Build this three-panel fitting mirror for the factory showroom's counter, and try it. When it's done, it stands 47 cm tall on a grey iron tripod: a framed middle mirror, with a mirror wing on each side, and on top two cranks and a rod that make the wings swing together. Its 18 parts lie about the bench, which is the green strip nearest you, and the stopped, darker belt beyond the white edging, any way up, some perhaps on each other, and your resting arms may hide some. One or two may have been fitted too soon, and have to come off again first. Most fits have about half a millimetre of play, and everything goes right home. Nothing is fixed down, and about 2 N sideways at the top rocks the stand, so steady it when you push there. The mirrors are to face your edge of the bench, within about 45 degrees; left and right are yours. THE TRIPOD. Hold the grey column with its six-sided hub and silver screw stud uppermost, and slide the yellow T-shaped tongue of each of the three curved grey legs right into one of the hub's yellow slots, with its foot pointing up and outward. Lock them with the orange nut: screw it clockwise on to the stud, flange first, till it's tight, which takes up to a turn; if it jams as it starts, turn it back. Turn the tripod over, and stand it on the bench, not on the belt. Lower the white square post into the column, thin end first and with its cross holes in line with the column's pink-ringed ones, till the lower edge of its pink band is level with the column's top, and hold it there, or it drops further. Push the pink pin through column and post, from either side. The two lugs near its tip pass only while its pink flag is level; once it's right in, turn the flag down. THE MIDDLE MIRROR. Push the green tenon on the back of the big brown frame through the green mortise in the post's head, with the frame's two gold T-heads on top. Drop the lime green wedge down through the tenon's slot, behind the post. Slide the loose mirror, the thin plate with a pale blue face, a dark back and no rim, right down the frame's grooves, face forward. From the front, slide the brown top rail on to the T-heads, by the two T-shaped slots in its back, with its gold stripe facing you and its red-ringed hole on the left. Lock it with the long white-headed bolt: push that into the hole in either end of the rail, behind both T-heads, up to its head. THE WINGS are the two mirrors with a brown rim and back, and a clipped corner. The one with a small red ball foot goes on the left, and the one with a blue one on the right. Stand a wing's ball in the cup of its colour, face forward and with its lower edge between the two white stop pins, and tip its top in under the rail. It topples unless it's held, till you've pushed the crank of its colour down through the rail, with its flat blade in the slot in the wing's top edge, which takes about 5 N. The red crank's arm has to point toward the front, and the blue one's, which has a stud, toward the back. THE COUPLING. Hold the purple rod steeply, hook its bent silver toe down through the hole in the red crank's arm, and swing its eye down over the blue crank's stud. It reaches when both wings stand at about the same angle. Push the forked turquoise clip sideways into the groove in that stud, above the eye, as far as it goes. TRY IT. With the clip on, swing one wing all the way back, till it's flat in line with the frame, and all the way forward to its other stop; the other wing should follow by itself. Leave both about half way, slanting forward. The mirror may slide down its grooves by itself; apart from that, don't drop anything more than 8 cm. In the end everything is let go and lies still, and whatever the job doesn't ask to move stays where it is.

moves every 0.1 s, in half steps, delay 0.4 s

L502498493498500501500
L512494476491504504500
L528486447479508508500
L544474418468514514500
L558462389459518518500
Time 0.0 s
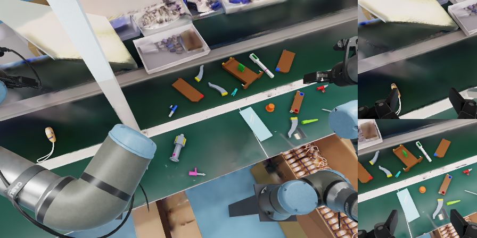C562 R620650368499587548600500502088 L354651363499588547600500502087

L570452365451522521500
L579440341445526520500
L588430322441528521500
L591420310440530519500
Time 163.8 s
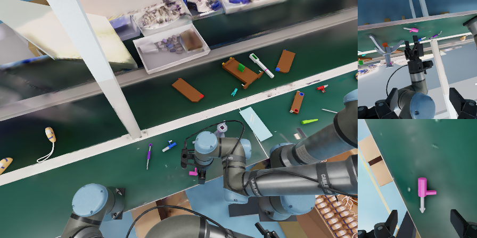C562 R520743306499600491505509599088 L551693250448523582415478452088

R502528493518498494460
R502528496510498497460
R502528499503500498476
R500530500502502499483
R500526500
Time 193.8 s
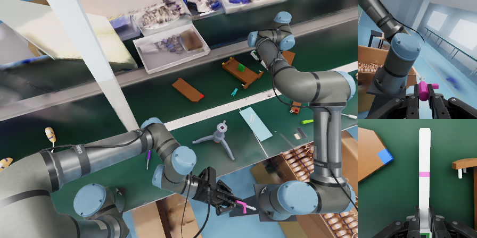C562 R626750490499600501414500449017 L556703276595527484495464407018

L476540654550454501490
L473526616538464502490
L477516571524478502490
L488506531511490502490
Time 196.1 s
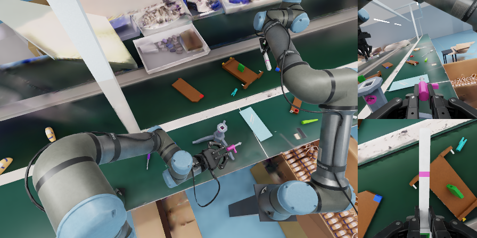C562 R618715471492599489401493511017 L555720329587515547542524413018

R485438449489534498490
R487452462493526498490
R492472476494516499490
R496486491497506500490
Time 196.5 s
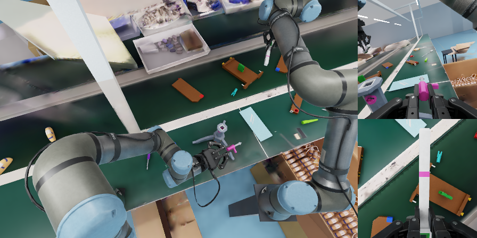C562 R614699459489598483409497540017 L555720329587515547542524413018

R498496497
hold
R500506500
R500504500
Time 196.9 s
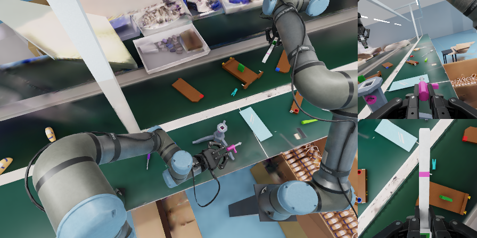C562 R613692454488597481414499551017 L555720329587515547542524413018

R500504500
R500504500
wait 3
R499496496500502500490
R496486488499508498490
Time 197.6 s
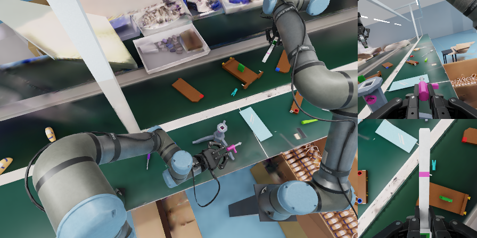C562 R613692454488597481414499551017 L555720329587515547542524413018

R493468473496518498490
R489446458492528496490
R488432442489536495490
R485420432486542495490
R484410420485546493490
R482406411484550492490
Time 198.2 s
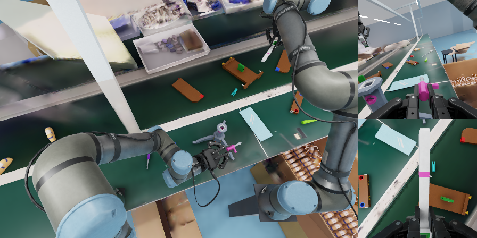C562 R612688450488597479419502558017 L555720329587515547542524413018

R484402403485554489490
R484400400483554487490
R486404396481554487490
R487408398481552487490
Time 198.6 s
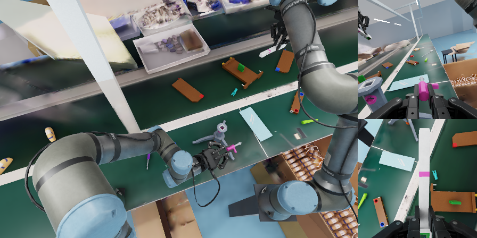C562 R609674437485595474438512578017 L555720329587515547542524413018

R490414401483550487490
R492422407485544486490
R492432417486538488490
R494446428487532489490
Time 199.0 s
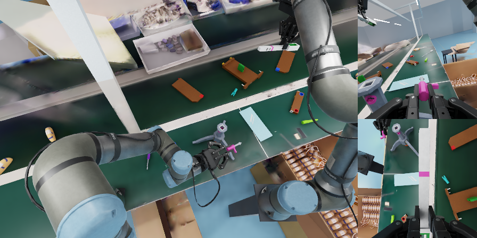C562 R607658419483593468469526591017 L555720329587515547542524413018

R496458446491526491490
R497472465496516495490
R498486484499506498490
R498494494
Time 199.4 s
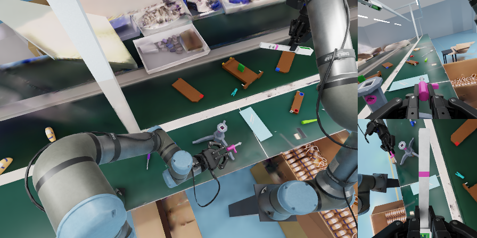C562 R606646404482591463495536593017 L555720329587515547542524413018

hold
hold
hold
R496502498499502498490
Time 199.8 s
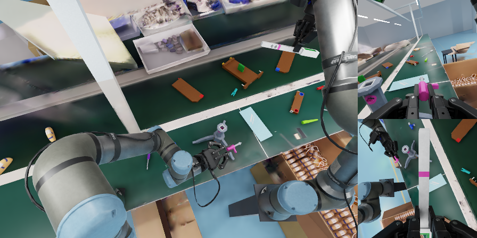C562 R606642399482591463502538592017 L555720329587515547542524413018

R484512495492504496490
R467526489484508492490
R447540482475510486490
R431554473467512479490
R420562464462514471490
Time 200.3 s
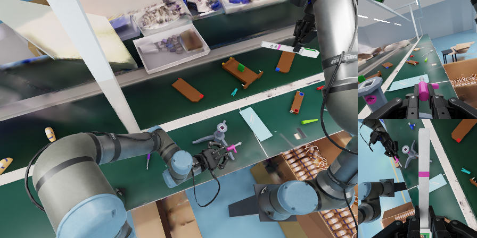C562 R605643399482591462503539592017 L555720329587515547542524413018

R413568455458514463490
R407568447457514455490
R404568436455514449490
R404564429456512440490
